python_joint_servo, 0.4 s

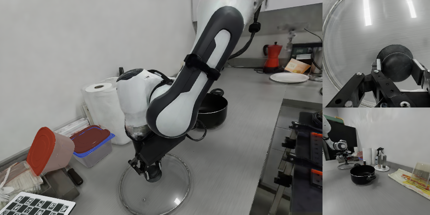R joints 29 47 4 -98 -8 144 49, 556 359 53, 0 -1 -100, 18 98 -2, 47. Camera 255 597 481, 60 -66 -45, -77 -62 -13
arm.servo_j([0.507, 0.818, 0.063, -1.713, -0.141, 2.514, 0.857])
arm.gripper.move(0.047)

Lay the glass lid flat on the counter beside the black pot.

arm.servo_j([0.507, 0.839, 0.064, -1.695, -0.139, 2.530, 0.860])
arm.gripper.move(0.008)
